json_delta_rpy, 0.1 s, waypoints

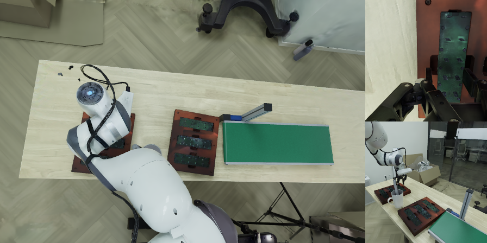R 658 344 69, 2 1 -100, -99 12 -2, 47. Camera 454 204 1004, 20 -18 -96, -3 -98 18

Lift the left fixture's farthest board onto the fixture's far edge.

{"arm": {"position": {"x": -2.0, "y": 0.1, "z": -8.0}, "rotation": {"roll": 0.0, "pitch": -0.1, "yaw": -0.1}}}
